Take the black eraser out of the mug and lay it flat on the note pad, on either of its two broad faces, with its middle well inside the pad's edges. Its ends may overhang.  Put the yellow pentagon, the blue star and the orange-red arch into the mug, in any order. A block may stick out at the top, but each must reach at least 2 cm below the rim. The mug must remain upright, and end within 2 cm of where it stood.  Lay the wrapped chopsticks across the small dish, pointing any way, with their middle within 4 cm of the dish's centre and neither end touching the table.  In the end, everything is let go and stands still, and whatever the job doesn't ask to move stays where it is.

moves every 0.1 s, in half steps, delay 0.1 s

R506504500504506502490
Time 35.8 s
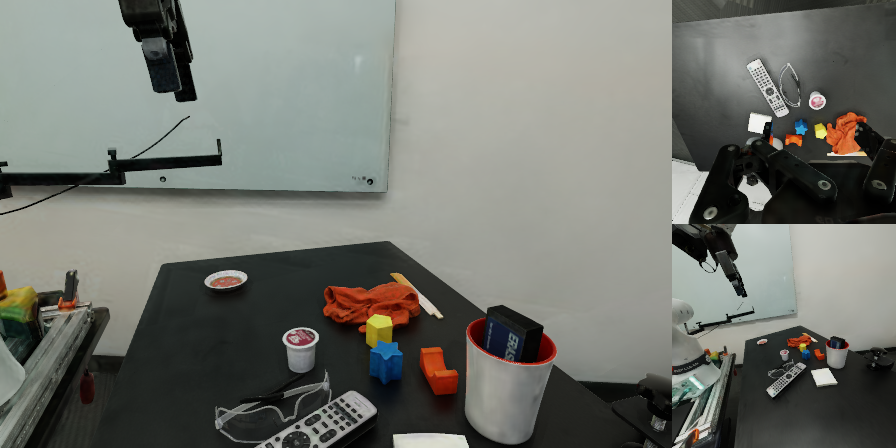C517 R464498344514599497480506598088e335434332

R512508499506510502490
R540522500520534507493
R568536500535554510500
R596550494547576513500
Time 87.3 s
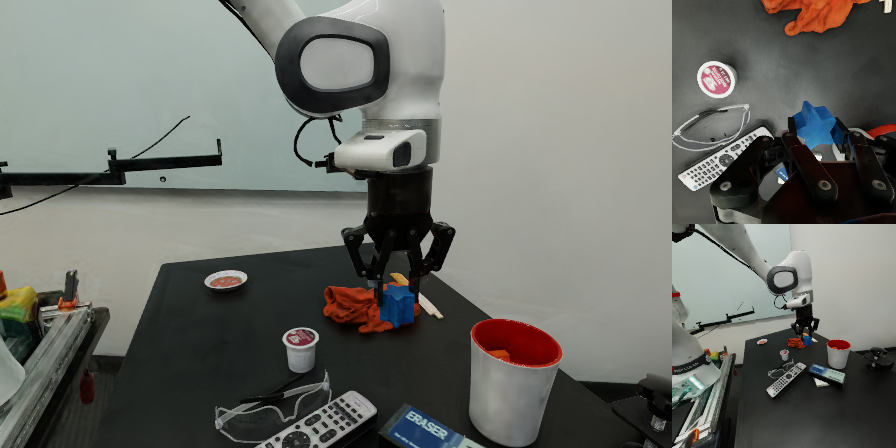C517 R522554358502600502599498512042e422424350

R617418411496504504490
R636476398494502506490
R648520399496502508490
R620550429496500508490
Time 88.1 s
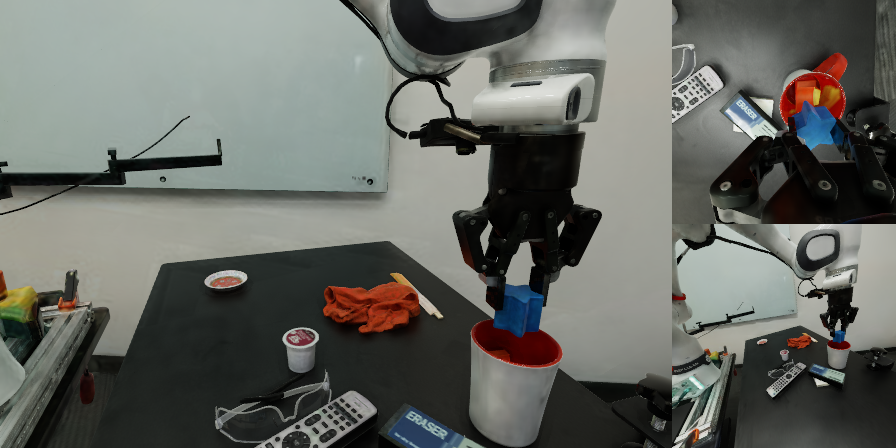C517 R548547337502600500599498510042e437433348

R509490510
R505488510
R503492510
R502496508
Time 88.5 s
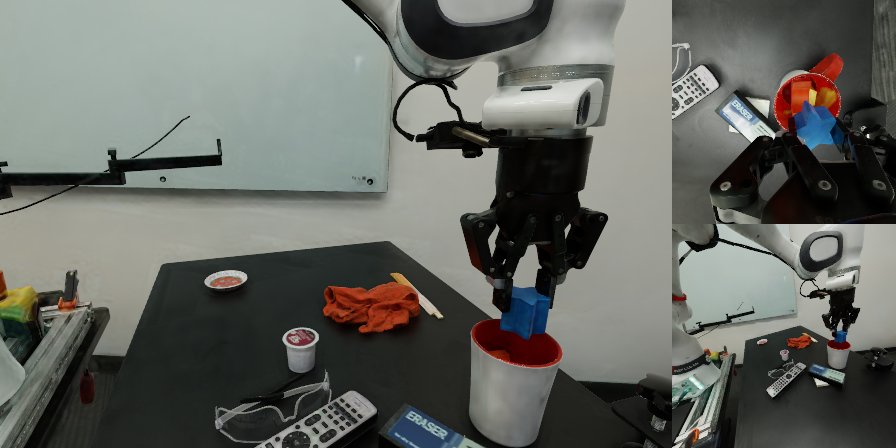C517 R550547337502600500599498511042e438435348

R502500504
R500504502
R500504502
hold
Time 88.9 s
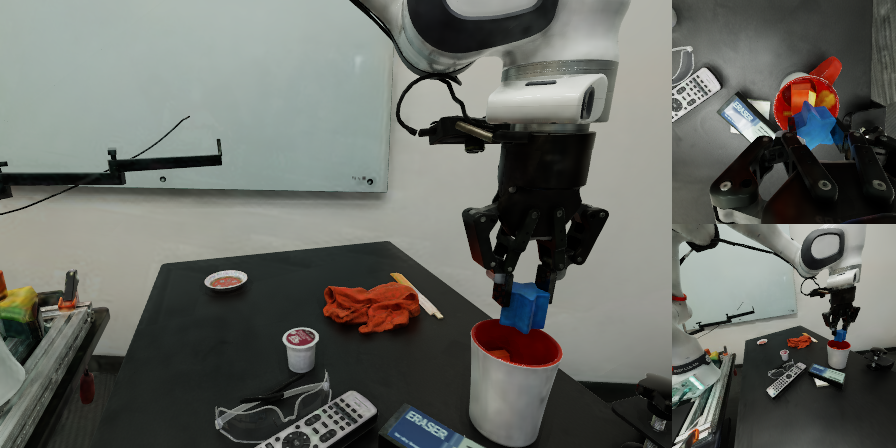C517 R550547338500600500599500511042e439435348

hold
hold
hold
hold
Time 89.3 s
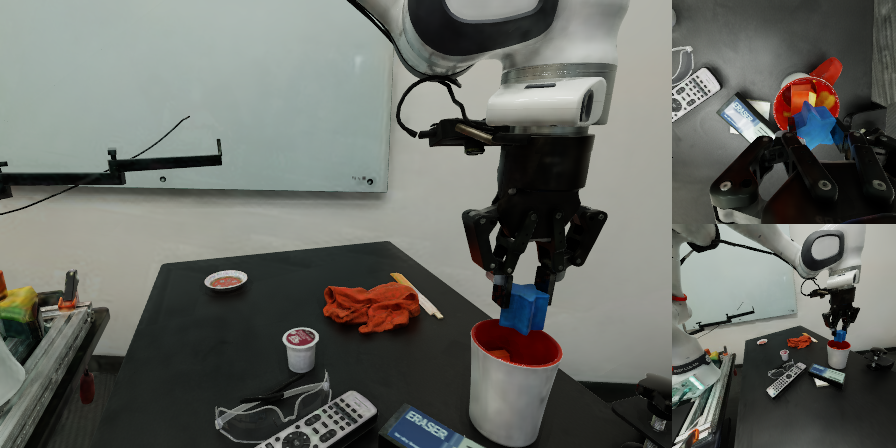C517 R550547338500600500599500511042e439435349

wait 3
R500518500
R500536500
R500556500
R502570500
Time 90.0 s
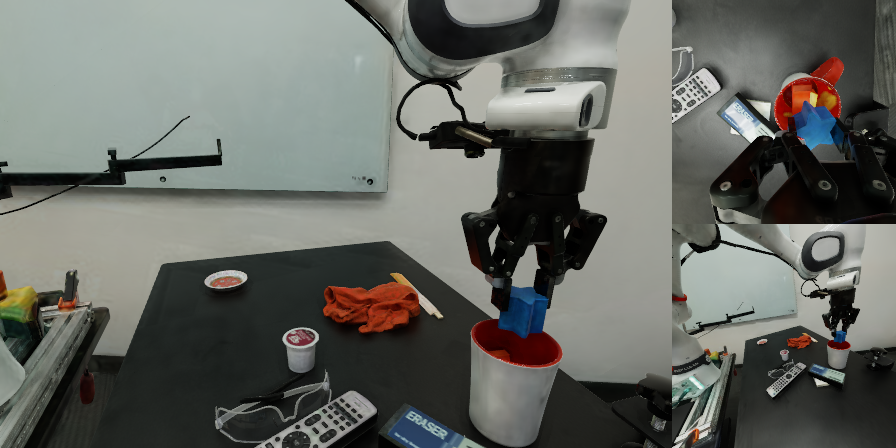C517 R550549338499600500599501511042e440436349

R504568498
R504560500
R504540500
R504524502
